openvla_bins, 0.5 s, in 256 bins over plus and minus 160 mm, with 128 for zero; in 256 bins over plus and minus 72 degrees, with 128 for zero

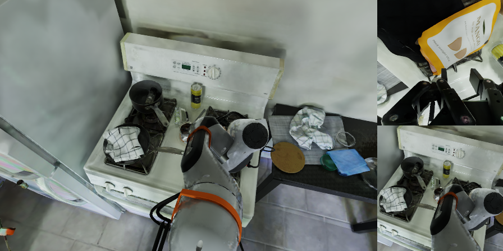R 179 17 869, 3 -3 100, -81 -58 1, 37. Camera 891, 0 -54 -84

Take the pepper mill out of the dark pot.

26 77 139 117 128 109 149
